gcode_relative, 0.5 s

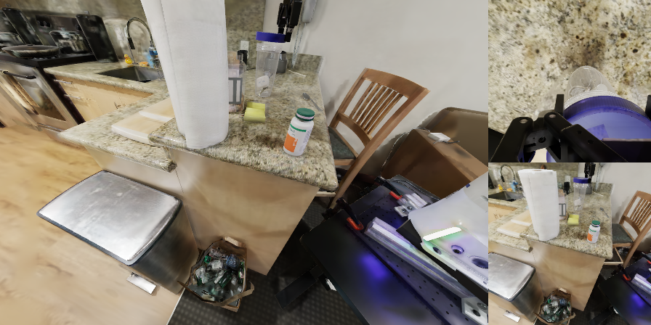R 691 89 203, 0 0 -100, -95 33 0, 81. Camera 99 574 239, 64 -38 -67, -47 -88 6

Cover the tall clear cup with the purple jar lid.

G91 G1 X1.0 Y0.0 Z-12.9 A0.0 B0.0 C0.0 S70.9
